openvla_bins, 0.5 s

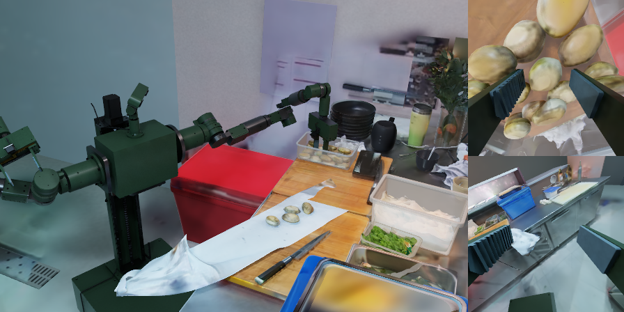R -631 54 1465, 58 68 -46, -82 49 -31, 86. L 381 -28 2147, 0 88 47, -44 -42 79, 59. Base. Head 48 29. Camera 1067, 0 -88 -47

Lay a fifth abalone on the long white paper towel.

128 128 128 128 128 128 254 128 131 130 128 128 128 174 128 128 128 128 128
